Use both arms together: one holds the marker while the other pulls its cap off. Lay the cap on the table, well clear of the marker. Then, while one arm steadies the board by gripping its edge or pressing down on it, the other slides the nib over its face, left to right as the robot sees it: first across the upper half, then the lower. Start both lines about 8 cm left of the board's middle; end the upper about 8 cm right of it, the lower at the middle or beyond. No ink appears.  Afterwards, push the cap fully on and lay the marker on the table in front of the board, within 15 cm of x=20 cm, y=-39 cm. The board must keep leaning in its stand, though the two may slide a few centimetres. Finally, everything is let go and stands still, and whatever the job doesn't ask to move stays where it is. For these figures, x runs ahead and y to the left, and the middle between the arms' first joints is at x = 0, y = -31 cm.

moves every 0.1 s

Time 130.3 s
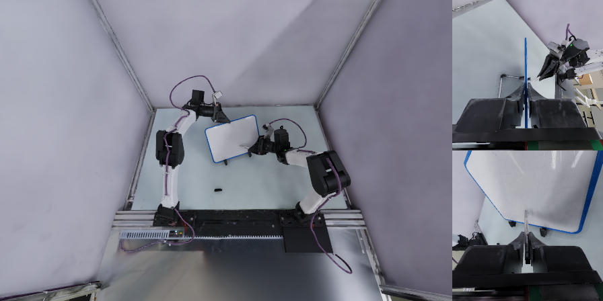C559 R531711378425544550566561544009 L505688409595529510527437427006

R503502505500503499491
R507493493500501499491 L500500500
R510484480499500499491 L500499499
R513476459497493501491 L500498499500499500514
R508470438495483505491 L500498499500499500505
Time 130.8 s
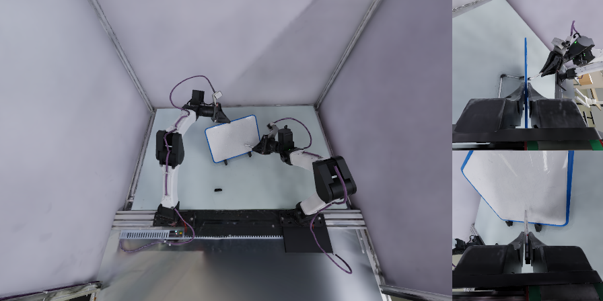C559 R537707377431547555571558540009 L505690408595530509528435429010

R500469415491470509491 L500498499500499501523
R494472399487460512491 L502487503504500499515
R491477394484457514491 L502479507508500499525
R490478393483456515491 L502475509509501498512
R489477406484460516491 L500466515513501499508
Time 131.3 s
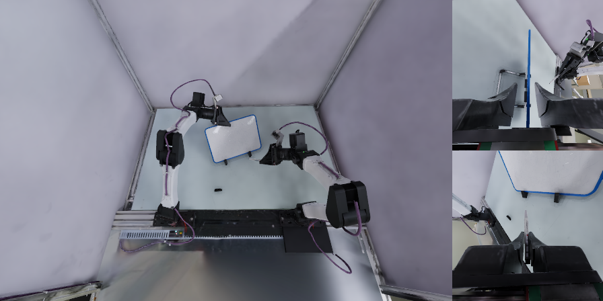C559 R542700351419551528557563552009 L505692408594533509530434431039

R489471419487465517491 L498457520516501500500
R488471441491474517491 L498450515520501502500
R487474457494481517491 L499446506521501504500
R486476471496487517491 L504449482522501506500
R485475480498490516491 L508447464524501508500
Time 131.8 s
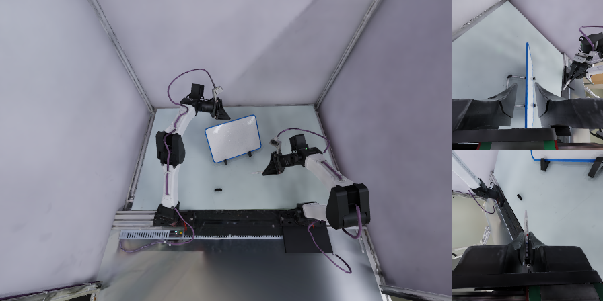C559 R543699337414551506546569556009 L504684411592537514533448421040

R485475485498492516491 L510455442524504511500
R485475487499492516491 L509458431526507512500
R485476489499493515491 L500479429523510516500
R486479490499494514491 L489505432518510520500
R488482492499495512491 L483525435514510524500
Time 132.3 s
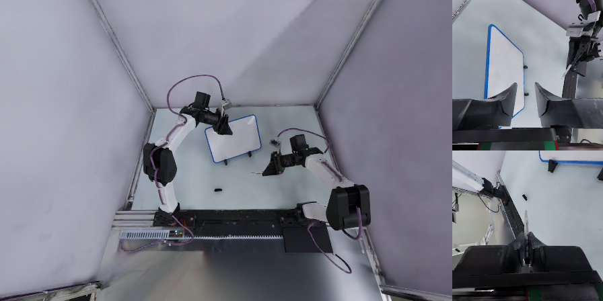C559 R542696335411546504540572557009 L506681383584553511531469410040

R491485494498496510491 L481536433511511526500
R492489495498497508491 L481535432511511526500
R494492496498497506491 L482530433512512525500
R496496498498498504491 L481527435513511524500
R498499500 L482528438512511523500
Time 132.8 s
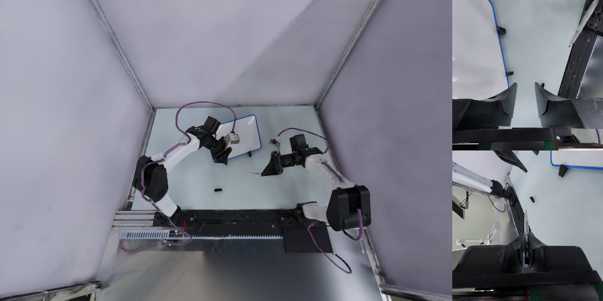C559 R540692334408539500532575558009 L499701353561579500523483404040

L482531439511510523500
R500502501 L482533441511509523500
R501503501 L484532450510507520500
R501502501 L488529461510504517500
R501502501 L495524482509499509500
